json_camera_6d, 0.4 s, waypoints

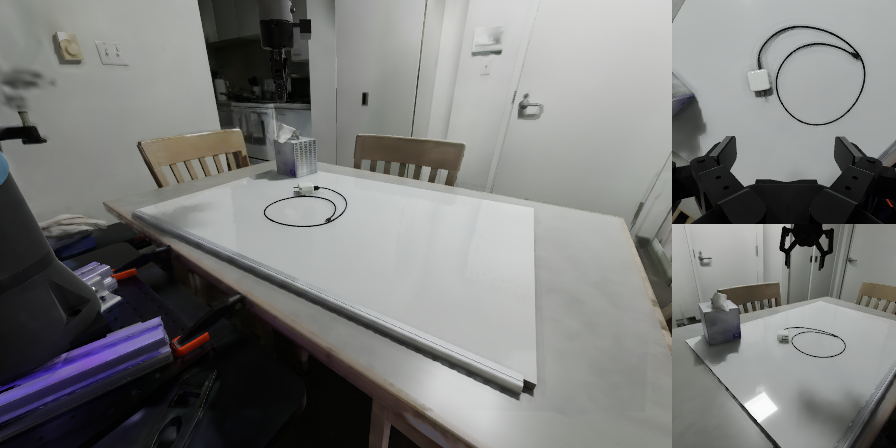R -134 -314 689, 1 90 44, 10 44 -89, 85. Camera 296, -1 -90 -44
{"arm": {"position": [-0.134, -0.314, 0.689], "rotation": [0.995, -0.051, 0.086, 0.099, 0.441, -0.892], "gripper": 0.085}}

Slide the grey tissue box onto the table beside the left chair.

{"arm": {"position": [-0.107, -0.347, 0.848], "rotation": [0.999, -0.021, 0.027, 0.033, 0.440, -0.898], "gripper": 0.085}}
